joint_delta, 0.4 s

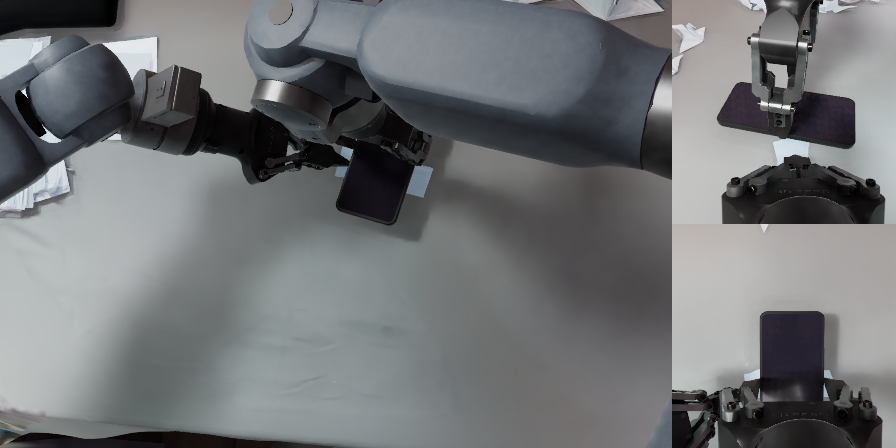R joints 15 65 -67 94 162 -4 78, 421 -27 38, 1 0 -100, -26 -97 -1, 70. L joints 5 -42 54 -88 -33 10 45, 418 23 10, -4 -71 -70, -100 6 -1, 0. Camera 172 -190 852, 20 25 -95, 7 -97 -24

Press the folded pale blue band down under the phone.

R464502516502475502507459 L500500500500500500501500
